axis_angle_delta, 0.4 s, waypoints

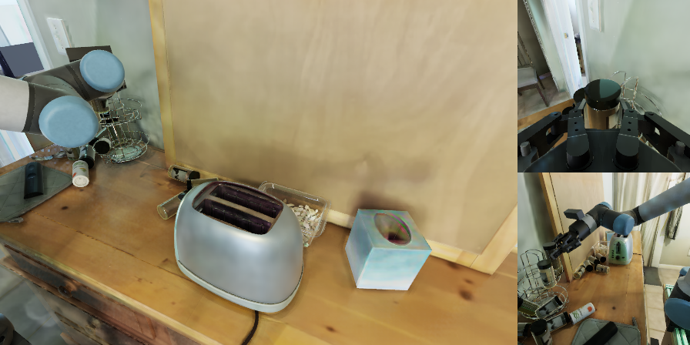R 518 172 252, 43 80 -41, 88 -48 0, 40. Camera 35 -561 526, 75 34 -57, 44 -90 5

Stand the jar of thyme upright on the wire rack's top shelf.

position: 0.4 -0.3 -3.2; rotation: -0.01 -0.18 0.98 2.7; gripper: 0.0
